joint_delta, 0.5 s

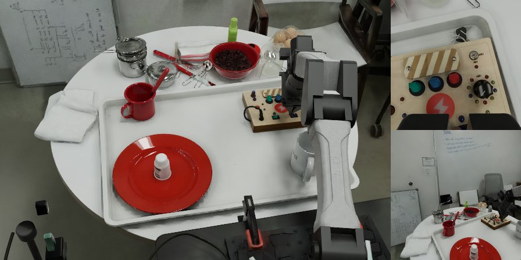R joints -15 163 132 -31 1 -1, 566 -159 52, 45 -13 -88, -26 -97 2, 0. Camera -277 288 947, 67 -13 -73, -20 -98 0

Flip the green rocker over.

R505435452503493506500
